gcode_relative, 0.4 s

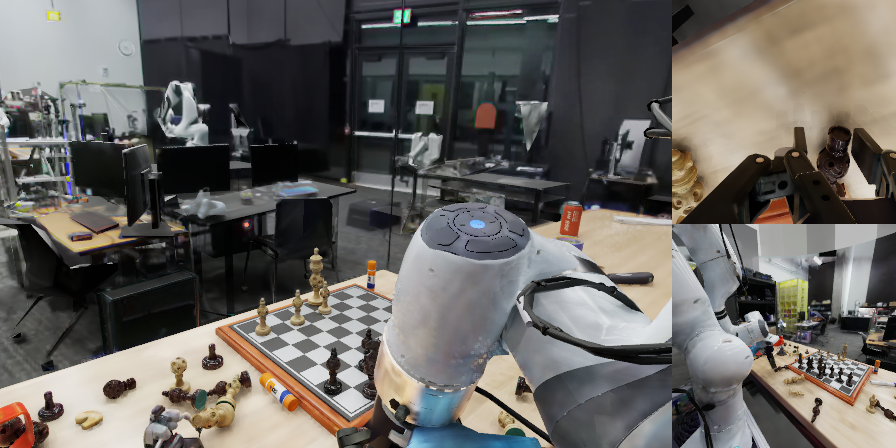R 300 151 22, 28 -15 -95, 46 89 -1, 35. Camera 58 465 412, 72 -65 -24, -67 -74 3

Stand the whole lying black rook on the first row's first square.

G91 G1 X0.4 Y-0.1 Z0.3 A0.0 B0.0 C0.0 S35.3
